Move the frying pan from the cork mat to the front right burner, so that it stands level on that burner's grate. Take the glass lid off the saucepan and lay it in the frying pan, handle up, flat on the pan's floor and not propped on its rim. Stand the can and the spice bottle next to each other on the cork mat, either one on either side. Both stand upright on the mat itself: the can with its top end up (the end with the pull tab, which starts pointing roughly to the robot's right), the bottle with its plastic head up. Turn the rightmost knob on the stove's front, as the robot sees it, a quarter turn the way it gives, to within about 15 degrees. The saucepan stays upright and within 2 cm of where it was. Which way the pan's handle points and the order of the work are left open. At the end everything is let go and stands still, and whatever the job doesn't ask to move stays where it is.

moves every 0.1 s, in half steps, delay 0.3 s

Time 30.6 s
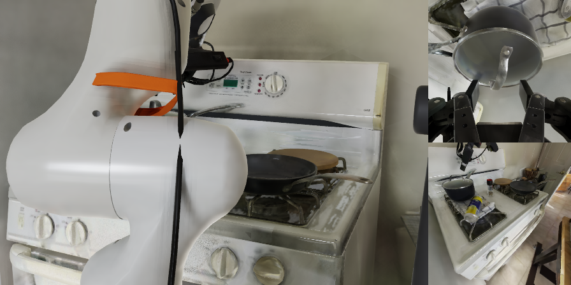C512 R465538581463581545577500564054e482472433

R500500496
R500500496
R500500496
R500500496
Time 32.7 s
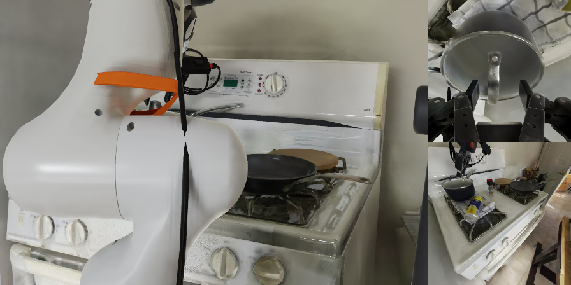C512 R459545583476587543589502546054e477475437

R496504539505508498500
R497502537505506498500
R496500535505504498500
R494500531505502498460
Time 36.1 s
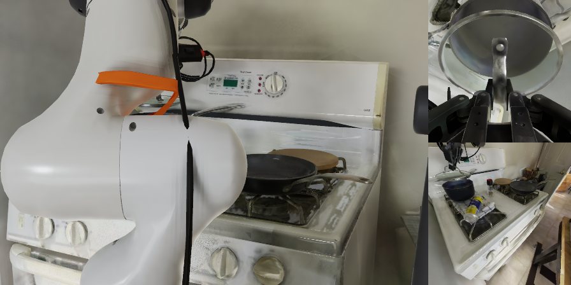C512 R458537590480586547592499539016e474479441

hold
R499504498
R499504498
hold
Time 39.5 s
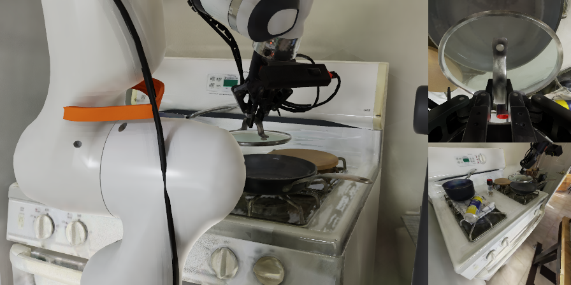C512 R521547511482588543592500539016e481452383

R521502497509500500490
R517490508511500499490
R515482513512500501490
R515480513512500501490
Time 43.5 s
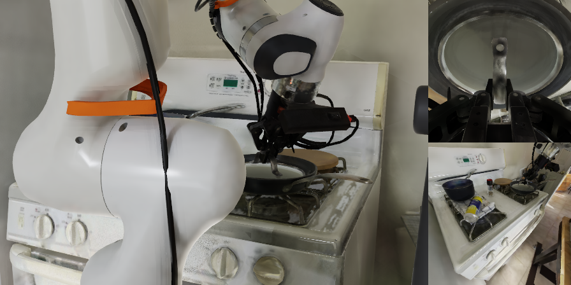C512 R527563504478587545592503540016e485452388

R502508490502500495524
R501510488500500496515
R499510487500500496506
R498506490
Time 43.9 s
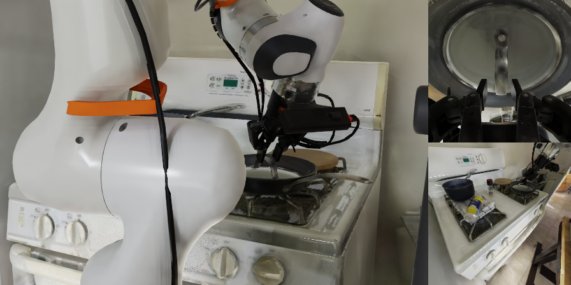C512 R527563505479586546592502540039e485452388

R497500493
R496496495
R497494499
hold
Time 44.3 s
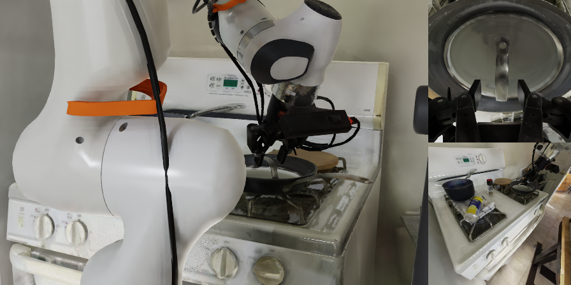C512 R528565504481587546592500540050e484452388

hold
hold
hold
hold
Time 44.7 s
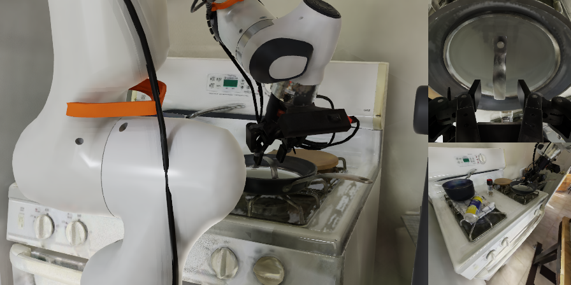C512 R527564503481586546592499540050e484452387

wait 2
R506480489
R511456475
R511426480498496501500
R502402486497490503500
R478412539497480503506
R457432590495472502506
R443460631492466502508
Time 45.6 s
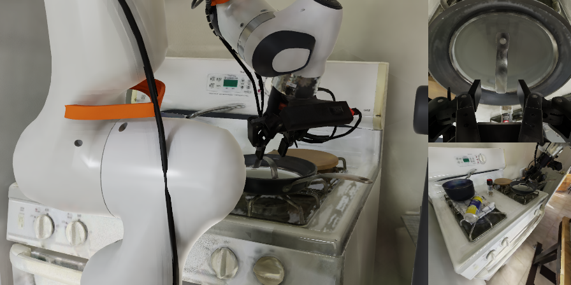C512 R528559502481586546591498541050e483452384

R436482659489462501500
R441496674488460499513
R448502680488460497509
R453502677489460496508
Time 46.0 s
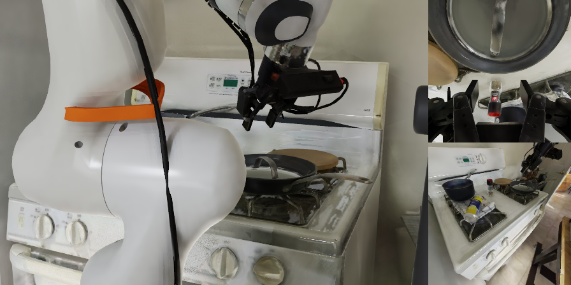C512 R520546512474585545585497553058e483452385

R455500672490460498500
R462516649490466498500
R470534626492472497500
R482548590492480497500
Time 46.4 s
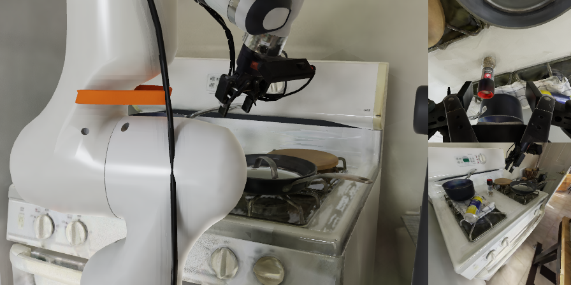C512 R507543539467587537572498570069e486457406

R490552560493486499500
R500538533493492499500
R506522517495494498500
R507508510495494498500
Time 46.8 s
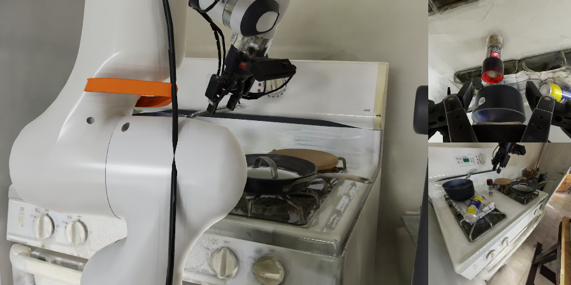C512 R502547552464587533565499576069e487463420

R508504507497496499500
R507506506496496500500
R506508504496496500500
R508508503495496498500
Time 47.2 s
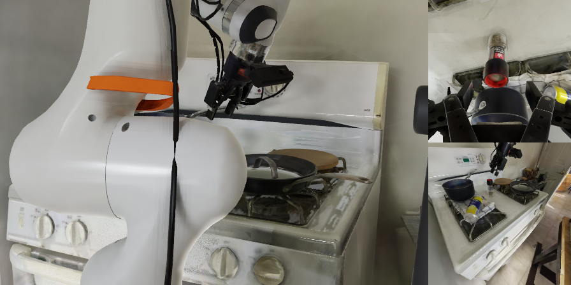C512 R501549555463588532564499577069e488465424

R509508505
R508506503
R505502502
hold
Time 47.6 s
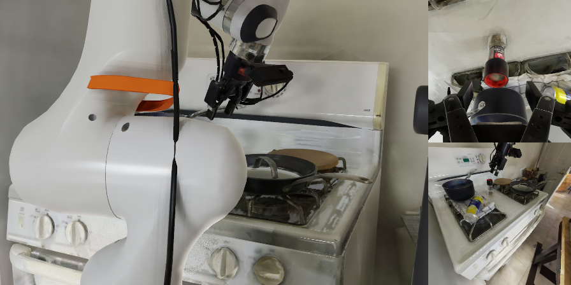C512 R501550555463588530562500578069e488466424

hold
R498496496
R498498496
R498498496
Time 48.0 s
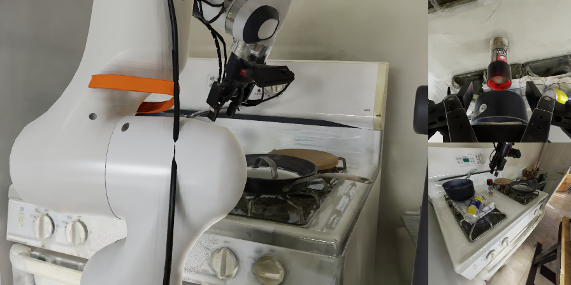C512 R502551556463588529562500578069e489467426

R498498496
R498498496
R498498496
R498498496
R498498496
R498498496
R498498496
R498498496
R498500496
R498500496
R498500496
R498502496
R490520502
R483540510
R475558518
R471570529
R475572538
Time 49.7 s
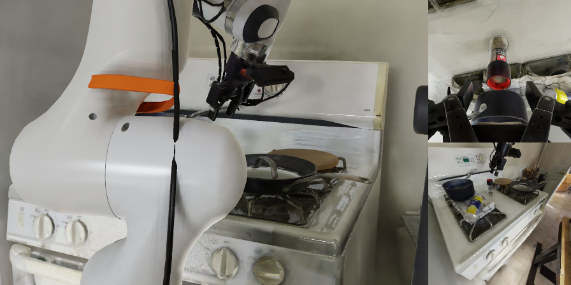C512 R501551555463589528562501578069e489467426

R479568540
R484554538507502501500
R490542535507502501500
R494526531507502501500
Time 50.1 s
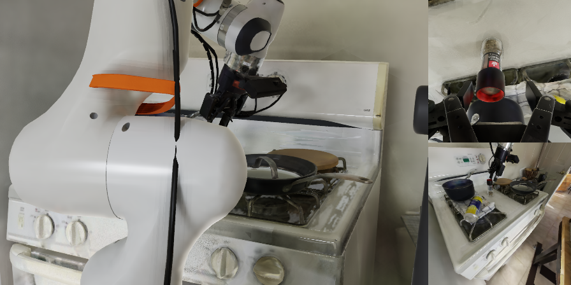C512 R497559556463589526561502579069e488468428

R497516528507502501500
R499510527507502501500
R499508527507502501500
R498508525507502501460
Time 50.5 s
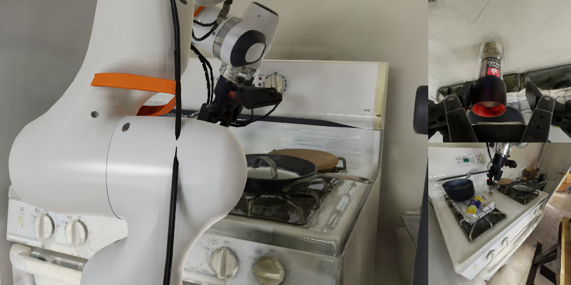C512 R496564557464590526561502579069e488470430

R498508525507502501460
R499508522505502502460
R499508516503502503460
R499504512503500503460
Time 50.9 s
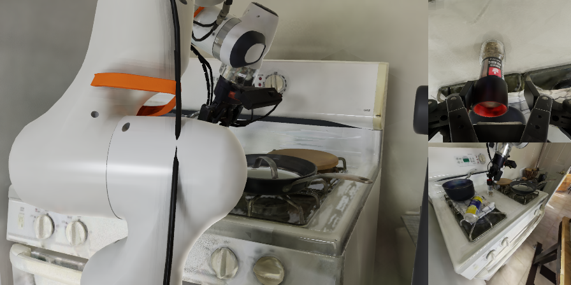C512 R496565558464589527562501579055e488470431

R502502508503498501460
R501502506503498501460
R502502505501498502460
R502502504
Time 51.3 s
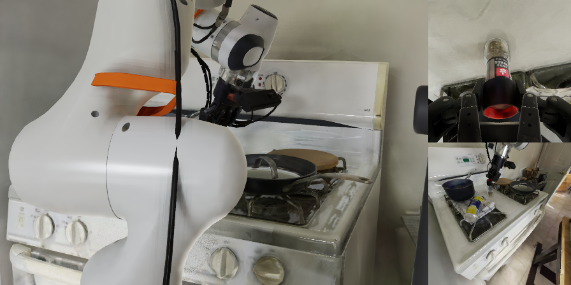C512 R495565560464589529563500578042e488471431

hold
hold
hold
R501494497
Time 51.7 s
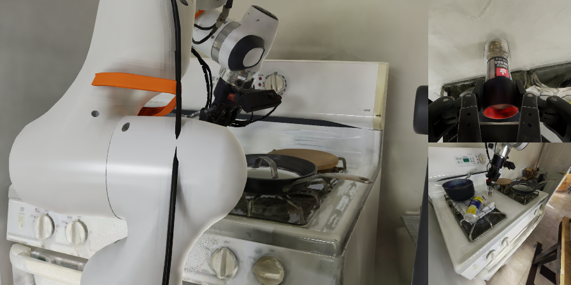C512 R495565560463588530563500578042e488471432

R500484496
R500466496
R500448496
R499424494
R498406492
R498408486
R500416480
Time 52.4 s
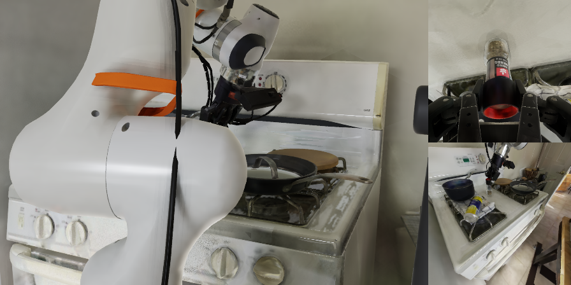C512 R496562562463588530562499578042e489471431

R501438478494502496490
R500458476494502496490
R500472476492504497490
R500478476492504497490
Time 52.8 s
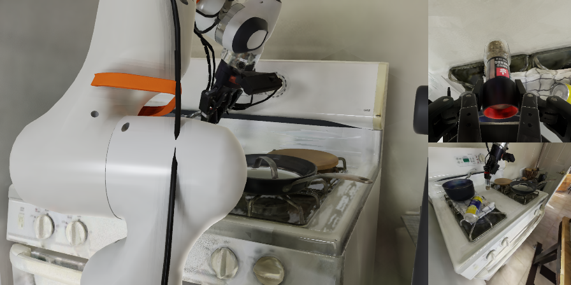C512 R495553563462587531561499579042e489471430

R501480478492504497490
R501478478495502498490
R500478480
R500482485
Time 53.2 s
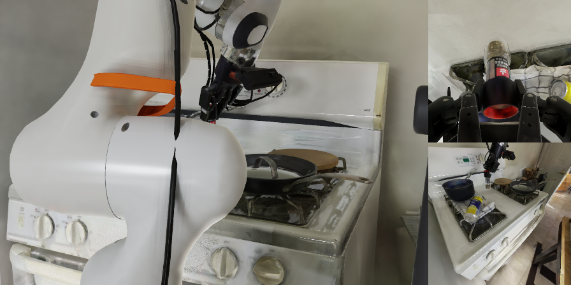C512 R495552563462587531561499579042e489470430

R500492487
R498502492
R499508494
R498508496
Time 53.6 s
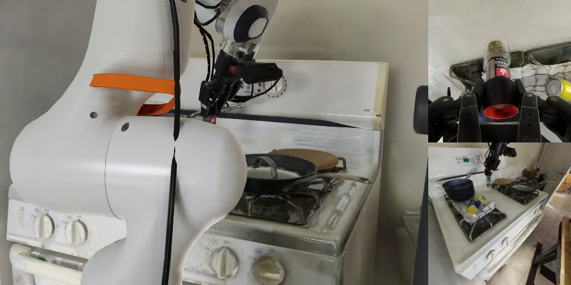C512 R496548561463588530562500578042e488469428

R499506498
hold
hold
R502496504
